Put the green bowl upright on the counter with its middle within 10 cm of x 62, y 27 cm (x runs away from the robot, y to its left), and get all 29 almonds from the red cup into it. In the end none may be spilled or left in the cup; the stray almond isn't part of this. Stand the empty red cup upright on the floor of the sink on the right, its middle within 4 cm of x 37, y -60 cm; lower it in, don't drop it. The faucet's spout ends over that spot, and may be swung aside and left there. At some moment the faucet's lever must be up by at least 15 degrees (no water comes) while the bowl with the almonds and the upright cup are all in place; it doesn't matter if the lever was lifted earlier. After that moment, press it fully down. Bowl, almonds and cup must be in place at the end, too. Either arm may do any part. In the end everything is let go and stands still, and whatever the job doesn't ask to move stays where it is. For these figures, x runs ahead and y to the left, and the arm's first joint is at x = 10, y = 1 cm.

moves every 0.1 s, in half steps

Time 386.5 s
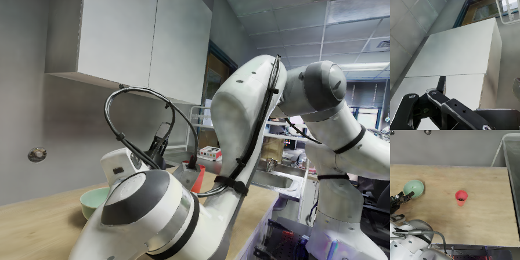C503 R482514388508453588474584547088e557479367

R491508496488498498500
R481518494476498497500
R465532489454496495494
R456542485436496492494
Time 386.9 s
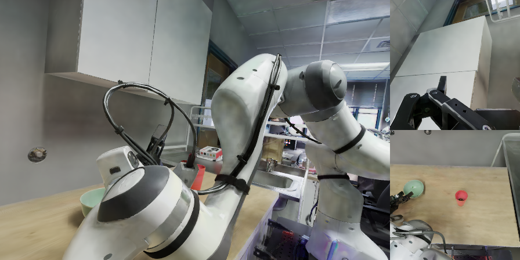C503 R479518386504463593474589537084e557478367

R446546483422496491491
R442544483416496490500
R440546482415496488491
R440548482415496488500
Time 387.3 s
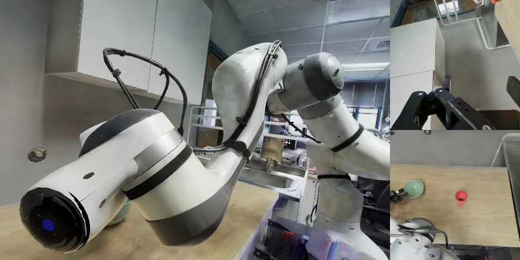C503 R470526383500501600477597499075e557474371

R440550482415496488492
R441552480417494488500
R441552476417494486493
R442552474417492486500
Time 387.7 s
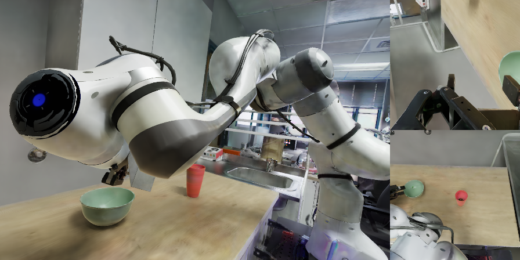C503 R461535380498542591483589458066e557470379

R442550473417492486493
R443548471417492488495
R443546471417492488492
R443546469419492488495
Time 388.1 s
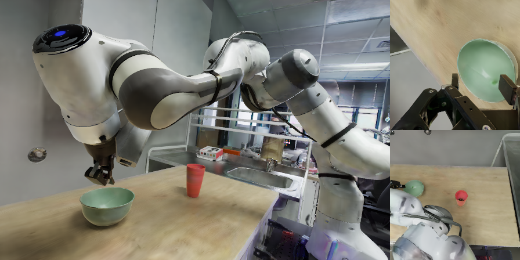C503 R454542377498572570489569429059e556469387

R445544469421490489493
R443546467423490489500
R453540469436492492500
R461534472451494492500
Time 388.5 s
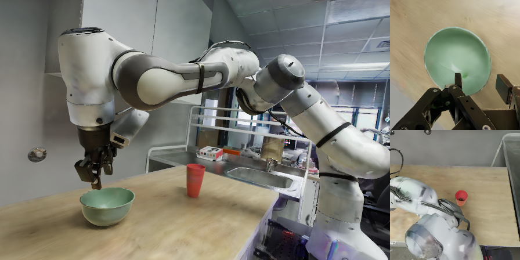C503 R446549375499593537494537407052e554471398

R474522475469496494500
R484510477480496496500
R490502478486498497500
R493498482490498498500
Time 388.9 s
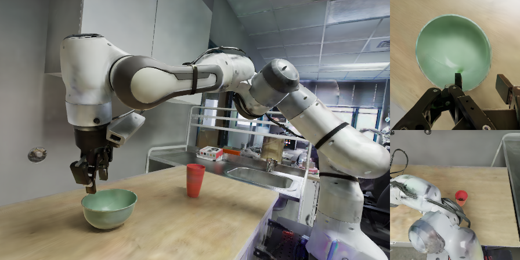C503 R444551373501596529496529405052e552473400

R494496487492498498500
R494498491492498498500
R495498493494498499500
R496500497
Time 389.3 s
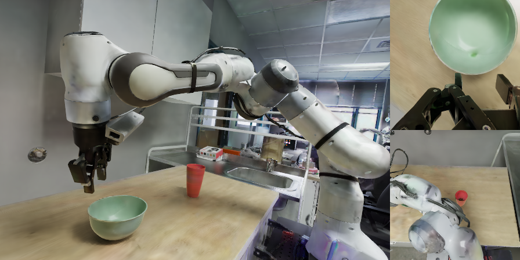C503 R443551372501596527496527404052e552474400

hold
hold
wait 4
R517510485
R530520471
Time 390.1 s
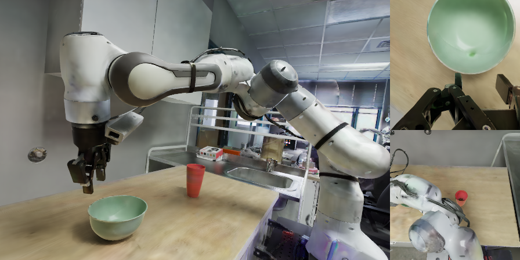C503 R443551371501597526497526403052e552474400

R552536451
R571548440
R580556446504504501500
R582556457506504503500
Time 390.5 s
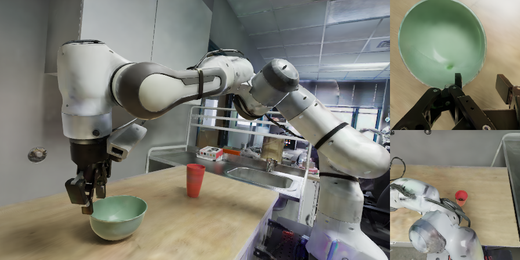C503 R450559360502597523499523403052e552473401

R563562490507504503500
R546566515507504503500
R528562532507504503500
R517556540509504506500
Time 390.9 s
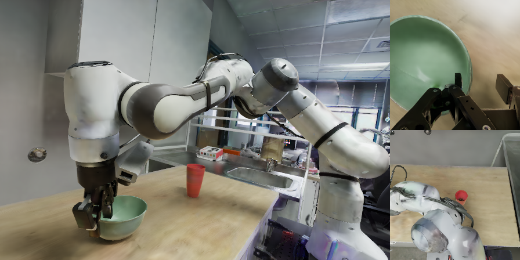C503 R456569358503598522499522402052e553472402

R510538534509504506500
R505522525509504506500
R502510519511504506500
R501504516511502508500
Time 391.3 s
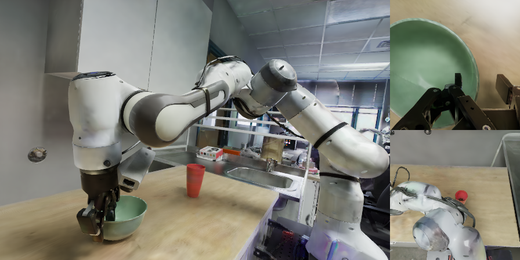C503 R457572360504598522498522402052e553473404

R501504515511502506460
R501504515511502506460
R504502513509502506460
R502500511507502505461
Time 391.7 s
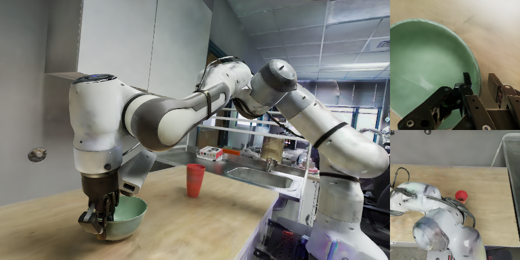C503 R457573361502597524497524403026e553472404

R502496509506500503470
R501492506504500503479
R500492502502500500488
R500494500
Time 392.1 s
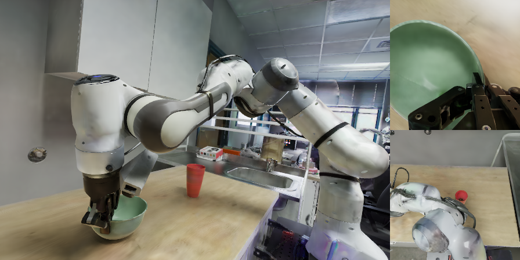C503 R457573361500596526496526404004e554471403

hold
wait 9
R504480503
R505460505
R525456537
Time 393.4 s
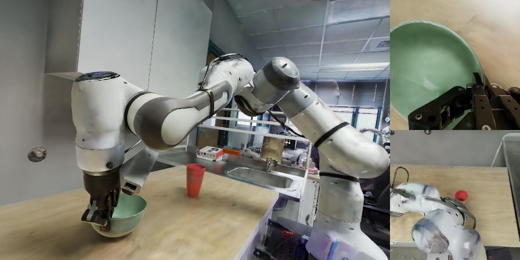C503 R457571362500596527496527404004e555470404

R548458568
R571474597
R586486612
R584500604496494499497
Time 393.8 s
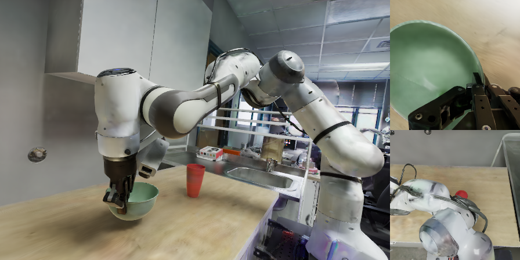C503 R463566376502596527494527404004e561462410

R581506589496494499497
R565518555498492502497
R547526530498492502497
R532530504496492501497
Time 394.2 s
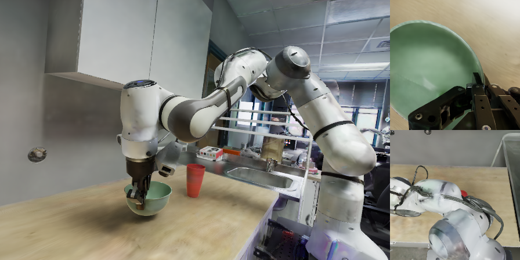C503 R471570386502596527494527404004e568456415

R518530493496492501497
R507520493498494502497
R501512496497494504497
R494506497497496504497
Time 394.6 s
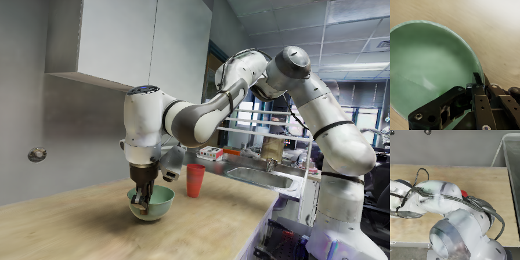C503 R473572386503596527495527404004e568456416

R493504497497496504497
R493504497497496504540
R493504497497496504540
R494504497499496504539
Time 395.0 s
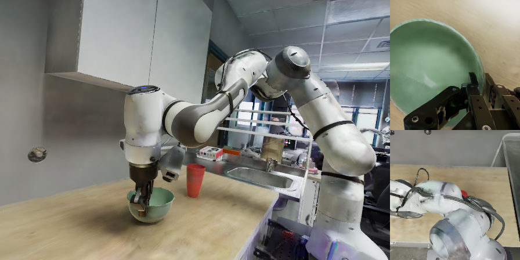C503 R473572386502596526495526404019e568456416

R498504500499496504530
R500504498500496502522
R502502498500498500513
R500500498500500500505
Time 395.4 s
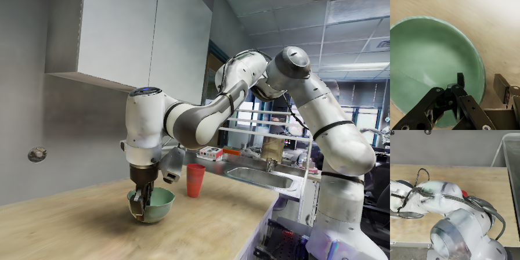C503 R473573386501597526496526404046e568456416

hold
hold
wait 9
R501480494
R500458488
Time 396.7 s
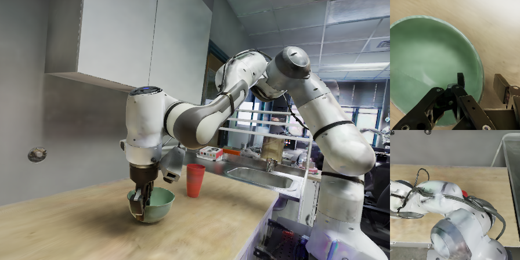C503 R472572385500597526497526403046e569456416

R505422487502506502500
R510390490505510505500
R531386518511530518507
R550394546519546530507
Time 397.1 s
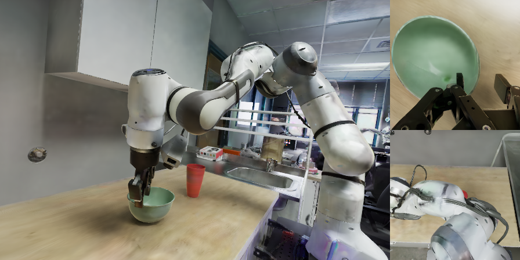C503 R472560384496596528488527405050e574451414

R570414573523558537540
R582430583527564542536
R586440590526566544532
R586444594526566546524
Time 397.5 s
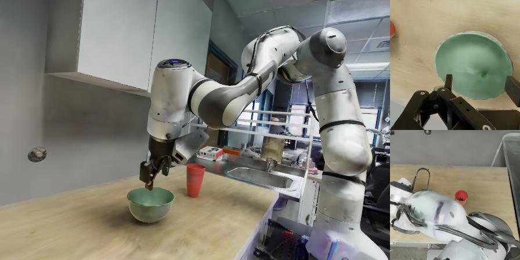C503 R479552393490591540458533415073e586442408

R584450602527566548515
R583454610527566550507
R581462620527566552500
R578468625529564552500
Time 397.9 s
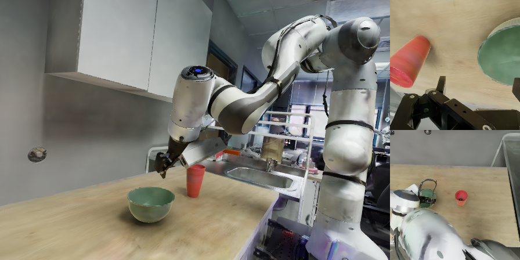C503 R491547410488581558422529444088e600436397

R576480633529564552500
R576490635527562552500
R570498632525560550500
R567502627522556545500
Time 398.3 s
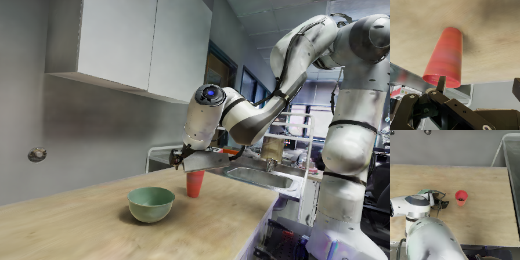C503 R501547427490569571405516472088e606434393

R554500600517546536500
R542496577515536527500
R526490544509522518500
R512490521506512509500
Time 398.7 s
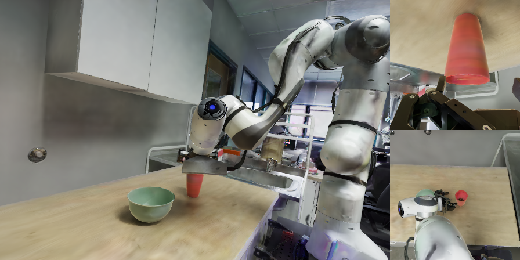C503 R508548441495562578400501493088e606434394

R506490511503506505500
R505490507
R503490507
R503490507
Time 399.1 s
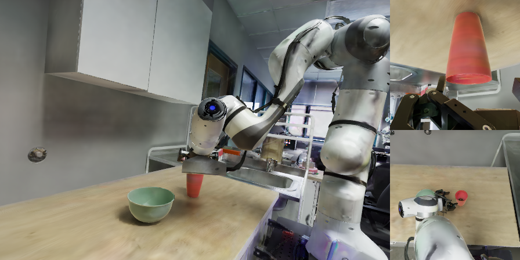C503 R508548441496562578400500495088e606434394

R503490505
R502492502
R500494500
R500496498
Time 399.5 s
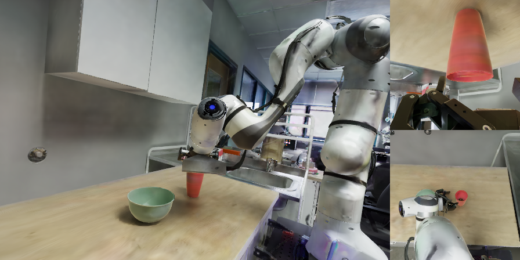C503 R508547442496561579400500495088e607434394

hold
hold
hold
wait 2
R504516513
